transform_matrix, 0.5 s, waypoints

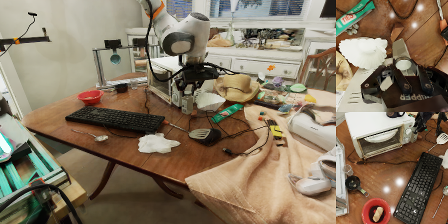R 667 -190 103, 21 27 -94, -81 59 -1, 45. Camera 11 -654 417, 66 60 -46, 66 -75 -3
matrix: -0.552 -0.807 0.210 0.667 -0.760 0.591 0.271 -0.190 -0.343 -0.010 -0.939 0.103; gripper: 0.045

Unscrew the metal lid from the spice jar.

matrix: -0.076 -0.997 0.029 0.666 -0.932 0.081 0.353 -0.191 -0.355 0.000 -0.935 0.099; gripper: 0.005
